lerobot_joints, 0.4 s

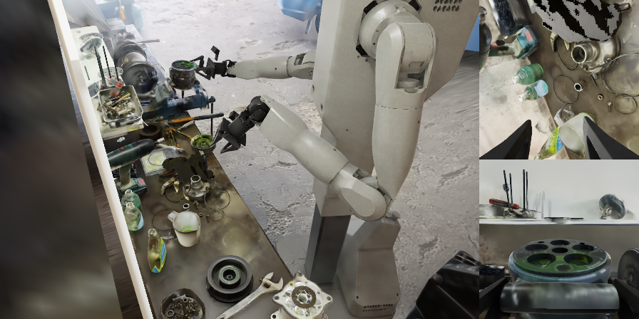R joints 1 -29 -24 60 -43 25 61, 563 -593 219, 89 35 28, 37 -93 -1, 89. L joints 1 20 -37 -122 -89 34 74, 473 39 232, 66 -5 -75, -74 10 -66, 44. Camera 474 1092 1059, -6 -76 -64, -100 7 0
{"right_j1.pos": 1.2, "right_j2.pos": -28.5, "right_j3.pos": -23.6, "right_j4.pos": 60.5, "right_j5.pos": -42.8, "right_j6.pos": 24.7, "right_j7.pos": 61.1, "right_grip.pos": 99, "left_j1.pos": 1.1, "left_j2.pos": 19.6, "left_j3.pos": -36.7, "left_j4.pos": -121.6, "left_j5.pos": -89.4, "left_j6.pos": 34.4, "left_j7.pos": 73.6, "left_grip.pos": 49}

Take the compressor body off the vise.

{"right_j1.pos": 1.2, "right_j2.pos": -28.5, "right_j3.pos": -23.6, "right_j4.pos": 60.4, "right_j5.pos": -42.8, "right_j6.pos": 24.6, "right_j7.pos": 61.0, "right_grip.pos": 68, "left_j1.pos": 1.3, "left_j2.pos": 19.2, "left_j3.pos": -37.1, "left_j4.pos": -121.5, "left_j5.pos": -89.8, "left_j6.pos": 34.6, "left_j7.pos": 74.1, "left_grip.pos": 50}
